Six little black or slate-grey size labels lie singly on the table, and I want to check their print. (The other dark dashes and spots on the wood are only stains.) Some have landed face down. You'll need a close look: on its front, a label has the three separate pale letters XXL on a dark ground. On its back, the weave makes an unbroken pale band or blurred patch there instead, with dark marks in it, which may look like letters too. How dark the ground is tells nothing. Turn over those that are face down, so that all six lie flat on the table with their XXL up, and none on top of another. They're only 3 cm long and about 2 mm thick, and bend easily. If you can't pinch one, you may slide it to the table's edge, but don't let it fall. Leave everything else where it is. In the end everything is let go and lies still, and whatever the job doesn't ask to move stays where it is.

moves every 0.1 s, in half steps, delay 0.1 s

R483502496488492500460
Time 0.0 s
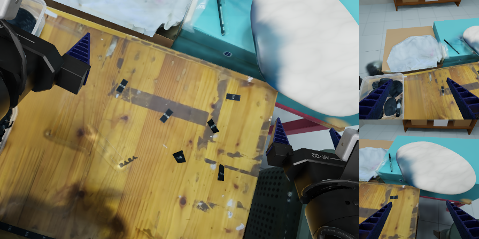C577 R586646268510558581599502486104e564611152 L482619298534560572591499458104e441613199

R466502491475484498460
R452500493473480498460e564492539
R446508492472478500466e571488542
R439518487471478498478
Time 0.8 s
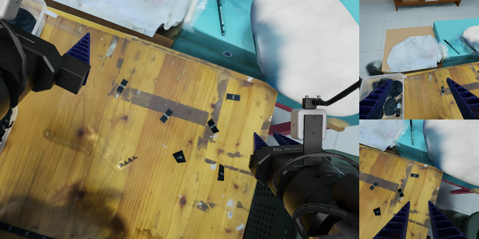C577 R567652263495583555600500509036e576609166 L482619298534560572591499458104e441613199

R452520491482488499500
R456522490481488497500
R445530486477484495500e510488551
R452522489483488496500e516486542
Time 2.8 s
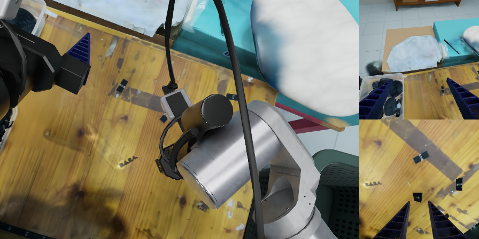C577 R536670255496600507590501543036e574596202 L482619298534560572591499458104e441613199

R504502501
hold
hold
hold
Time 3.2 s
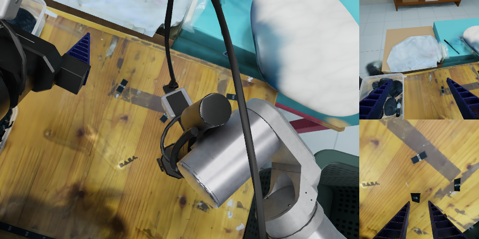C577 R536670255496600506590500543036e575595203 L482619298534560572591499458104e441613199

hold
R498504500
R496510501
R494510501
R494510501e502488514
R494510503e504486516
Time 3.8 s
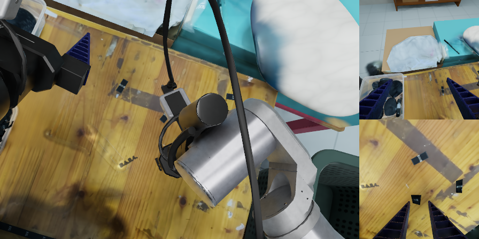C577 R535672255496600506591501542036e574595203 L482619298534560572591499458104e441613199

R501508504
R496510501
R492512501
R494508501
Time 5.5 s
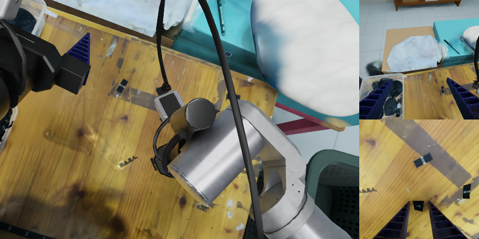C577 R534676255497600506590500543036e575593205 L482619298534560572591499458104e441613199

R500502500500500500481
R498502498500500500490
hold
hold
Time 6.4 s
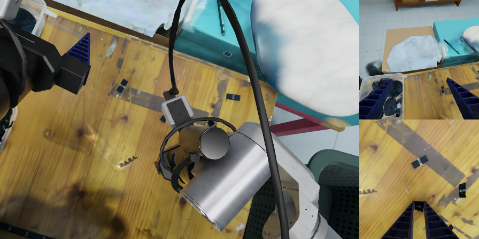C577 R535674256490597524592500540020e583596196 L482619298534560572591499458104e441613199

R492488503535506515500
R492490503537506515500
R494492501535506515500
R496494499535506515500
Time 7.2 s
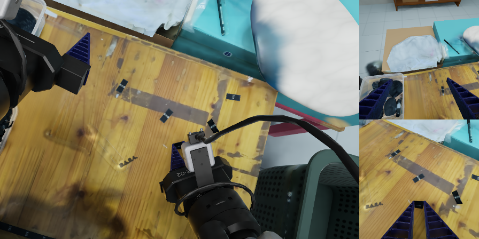C577 R533670260476566571595500532020e588603163 L482619298534560572591499458104e441613199

R502504498534508511500
R502508498534508511500
R507514493517506508500
R512522484
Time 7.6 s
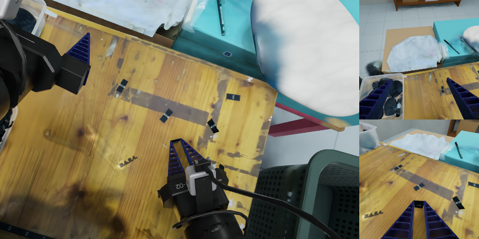C577 R532671260475547585596501528020e580607149 L482619298534560572591499458104e441613199

R511510490
R506506489
R505502493
R507502493
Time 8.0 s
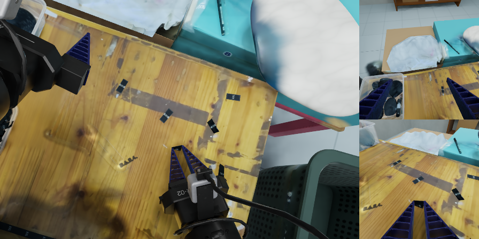C577 R533673258475547585596501528019e578607146 L482619298534560572591499458104e441613199

R507502491
R507502493
R507502493
R507502491
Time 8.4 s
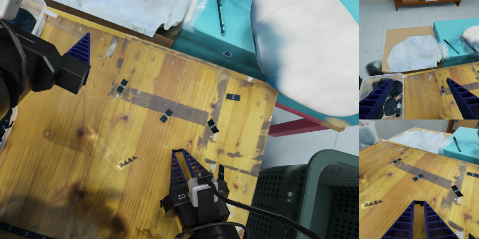C577 R534673256475547585596501528019e578607145 L482619298534560572591499458104e441613199

R507502493
R506500497
R506500499
R506502499
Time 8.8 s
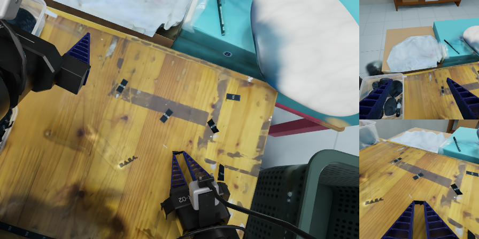C577 R534673255475547585596501528019e577606143 L482619298534560572591499458104e441613199

R504502499
R504500499
R504500499
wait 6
R500502500500500500509
R500502500500500500509
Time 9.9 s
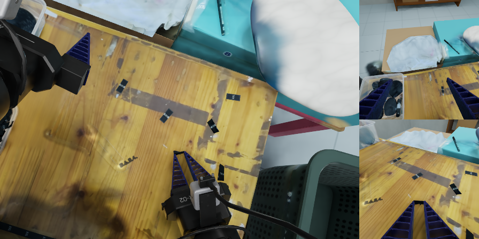C577 R535673255476547585596500527022e578606143 L482619298534560572591499458104e441613199

R498500500500500500505
R496498501
R496498501
R496496501
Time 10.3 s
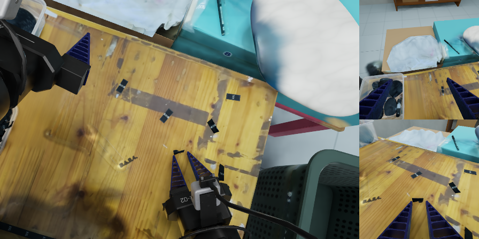C577 R535674255476547585596500527027e580605145 L482619298534560572591499458104e441613199

R503488506487494496500
R510478511473492492500
R514466524472488488500
R508468523472486488500
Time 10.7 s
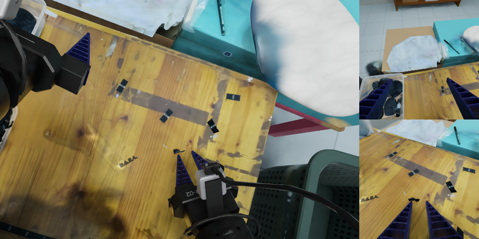C577 R537671256475562574595501531027e591601157 L482619298534560572591499458104e441613199

R518476526472488486500
R520478527472488488500
R525480529472488486500
R529484530471490484500
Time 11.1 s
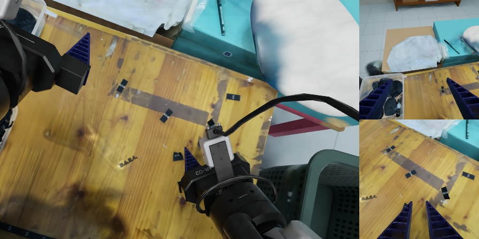C577 R541668260476580555592501539027e600593178 L482619298534560572591499458104e441613199

R529490530471492484500
R529494532471492484500
R527498530471490484500
R528500528474492486500
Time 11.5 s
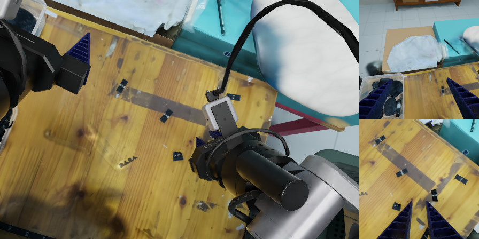C577 R546667265482592534589501545027e599585195 L482619298534560572591499458104e441613199

R519502519484496490500
R517504516486496490500
R513508508482494489500
R515504516484496490500
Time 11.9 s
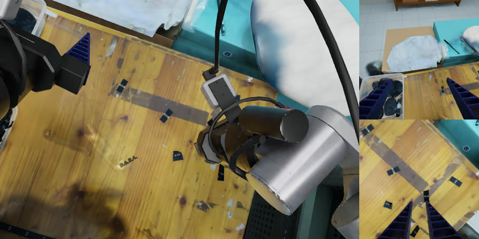C577 R549668268487597522587500549027e593582205 L482619298534560572591499458104e441613199

R511504508489498494500
R511504506489498494500
R509508505487496492500
R509508509486496490500
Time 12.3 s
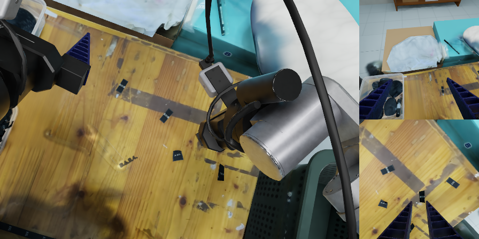C577 R550669269492599512586501551027e587580211 L482619298534560572591499458104e441613199

R511510506484496490500
R507504505491500493500
R507500503
hold
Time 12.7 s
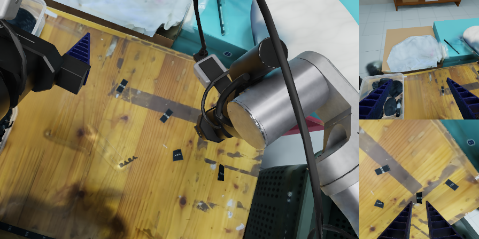C577 R551670270496600506585500552027e581579215 L482619298534560572591499458104e441613199

hold
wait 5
R498512500
R496524503
R496526501
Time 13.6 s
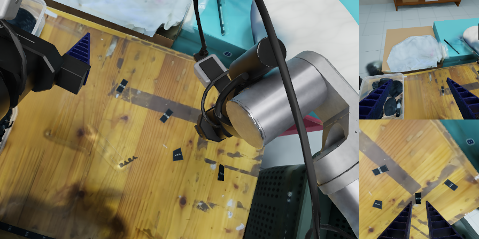C577 R551672271496600506585500552027e579579215 L482619298534560572591499458104e441613199

R500524500
R500518500
R500514498
R500508498
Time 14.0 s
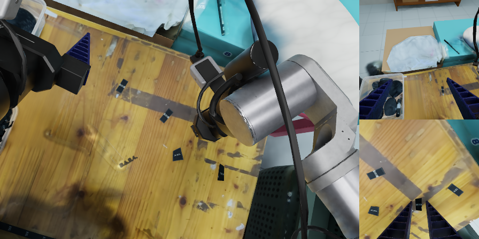C577 R551675271497600506585500552027e577580215 L482619298534560572591499458104e441613199

R500506498
R500504500500500502482
R500504500500500500482
R498502498500500500490
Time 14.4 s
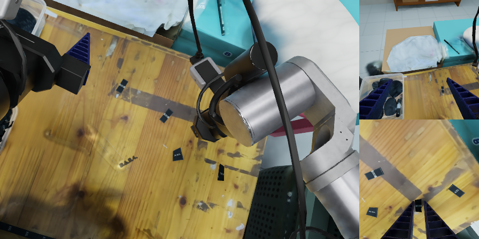C577 R551676271497600506585500552011e578581215 L482619298534560572591499458104e441613199

R498502498
R498502498
hold
R498492500513508508500
R498484500525514517500
R500482502529514518500
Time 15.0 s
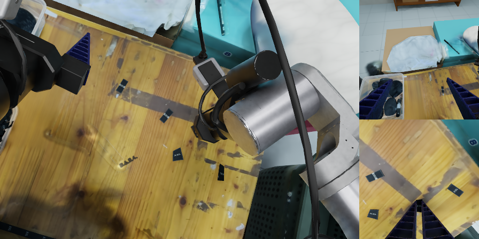C577 R551675271493599512588500548011e582582212 L482619298534560572591499458104e441613199

R493482505531514516500
R495486505530514514500
R495486505530514514500
R497488507532514513500
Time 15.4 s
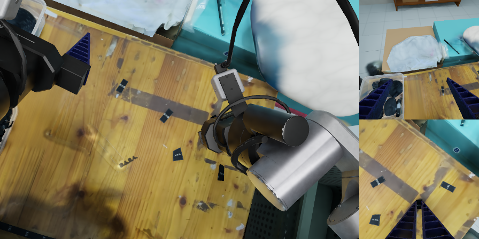C577 R551672273486591538593499536011e595586198 L482619298534560572591499458104e441613199

R497490507532514513500
R499494504532514511500
R499494504532514509500
R498496502532516509500
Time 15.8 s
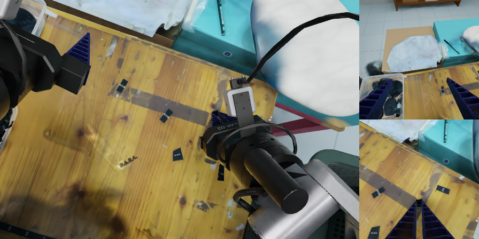C577 R552671275484578561597499526011e598592184 L482619298534560572591499458104e441613199

R497496505532516509500
R496498503532516509500
R501498504531516507500
R504504501531518505500
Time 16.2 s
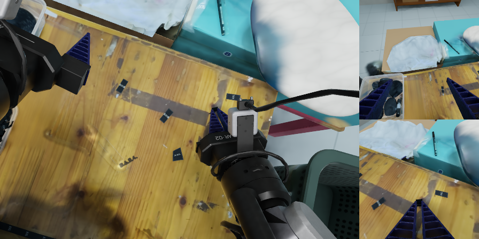C577 R551669277488559580599500515011e590602169 L482619298534560572591499458104e441613199

R506506501531518503500e399550418
R504514489517512504500
R511518482502506502500
R510510486
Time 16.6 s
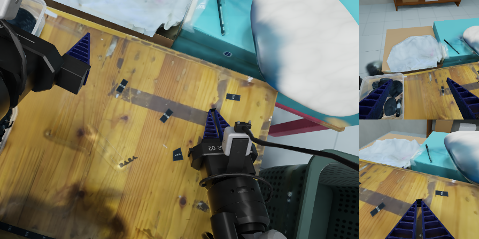C577 R551670276493547588600500507011e577609157 L482619298534560572591499458104e441613199

R506508485
R505504491
R505502493
R503500491
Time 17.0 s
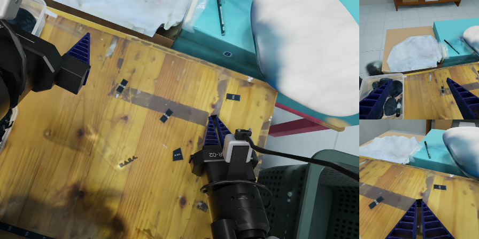C577 R551672273494547588600500507011e577609155 L482619298534560572591499458104e441613199

R502500490
R502500490
R504500489
R505498491
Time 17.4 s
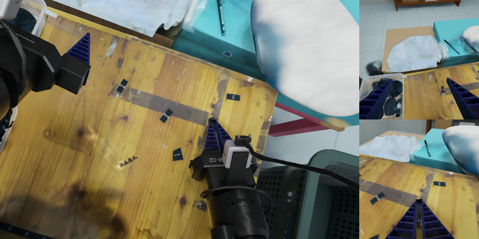C577 R551673270494547588600500507011e576609153 L482619298534560572591499458104e441613199

R504496497
R504496501
R505498503
R503498504
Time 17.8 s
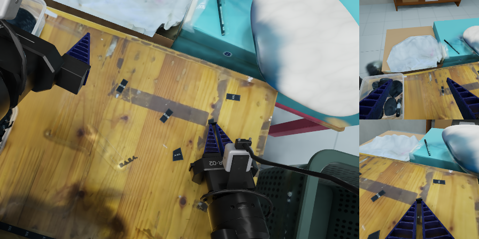C577 R551673270494547588600500507011e576609152 L482619298534560572591499458104e441613199

R502498502
hold
hold
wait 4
R500500500500500500524 L512504496489502506460
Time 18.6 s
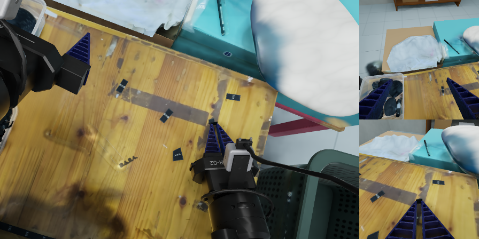C577 R552673270494547588600500507011e576608152 L482619298534560572591499458104e441612202

R500500500500500500524 L521510493480502513460
R518476499498504500513 L532518495478504513460e491482574
R536452499494508501500 L535534493477504511460e482480567
R529454502498506498500 L523528494485504510470
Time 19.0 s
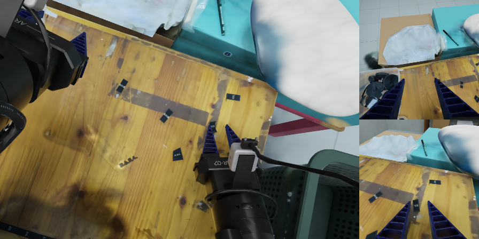C577 R556669269497550587600501503034e580607152 L487624296529574561590500457041e441610211

R527456502498504498500 L525532492487504508487
R542456498494506499500 L527544492483502509500e493486535
R547450501498506498500 L531548491481502509500e488482540
R547452501498506500540 L527552492483502511500
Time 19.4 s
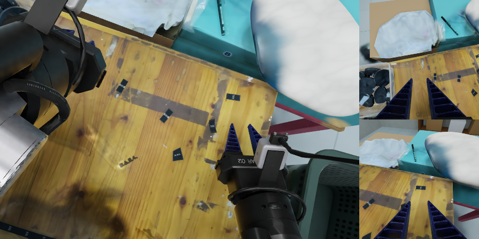C577 R564660269501552586600500499034e589603152 L492631294526582552590500456029e441608218

R552456498496506501540 L533558489483502509500
R553454502498506498540 L531558489483502509500e507486531
R549458501496506499535 L529560492483502509500e502482538
R548464499496506501523 L527564492481504511500
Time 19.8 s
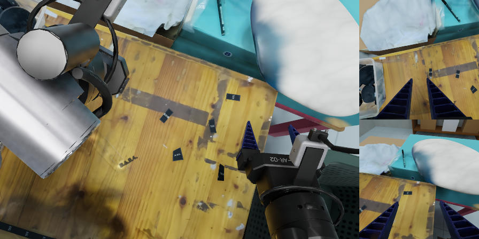C577 R573653269505554584600501494087e596598152 L498642292522588542589500455029e443606223

R549464501498506498509e524480498 L529564490481504509500
R542476498496508499500e516486500 L529562492483502509500
R534486499496508501500 L525562492483502511500e521478535
R528490500496506501500 L523554492485502508500e516476538
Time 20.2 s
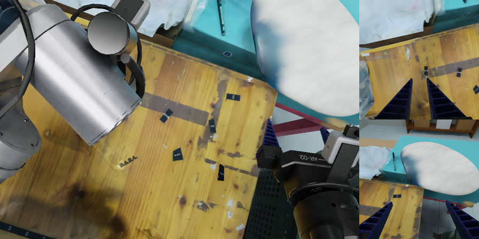C577 R583647268509557582599500489102e601594153 L504655290517594530588499453029e448603228

R518492499 L510536499491502507500
R508496501 L510530497491502505500
L510528499491502505500
L508526499493500505500e509482523
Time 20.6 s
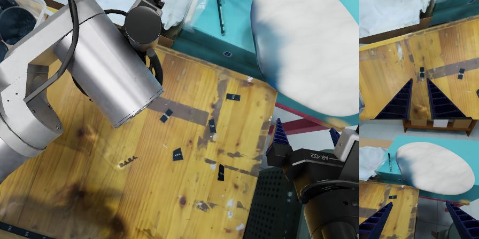C577 R586646268511558581599500487102e603593153 L506664290512597522588500452029e452600233

L508522497494500503500e503482522
L502516500497502505500
L504514499496502503500
L506512499496500501500
